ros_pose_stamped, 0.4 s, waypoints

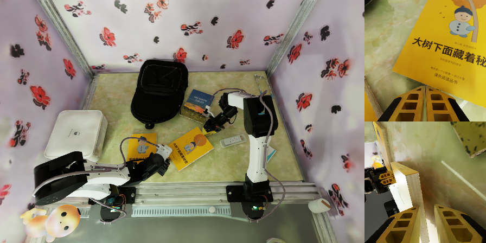R 293 -130 31, -41 70 -59, 25 -53 -81, 16. L 169 68 12, 58 -47 -66, -62 -78 0, 0. Camera -116 0 846, 51 -1 -86, -1 -100 0
right_pose: {position: {x: 0.2931, y: -0.1303, z: 0.0307}, orientation: {x: -0.865, y: -0.209, z: 0.131, w: 0.436}}
right_gripper: {position: 0.0163}
left_pose: {position: {x: 0.1686, y: 0.0680, z: 0.0125}, orientation: {x: 0.860, y: -0.301, z: 0.388, w: 0.138}}
left_gripper: {position: 0.0000}

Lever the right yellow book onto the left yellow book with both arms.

right_pose: {position: {x: 0.2756, y: -0.1072, z: 0.0912}, orientation: {x: -0.824, y: -0.163, z: 0.088, w: 0.535}}
right_gripper: {position: 0.0181}
left_pose: {position: {x: 0.1716, y: 0.0538, z: 0.0260}, orientation: {x: 0.851, y: -0.293, z: 0.404, w: 0.165}}
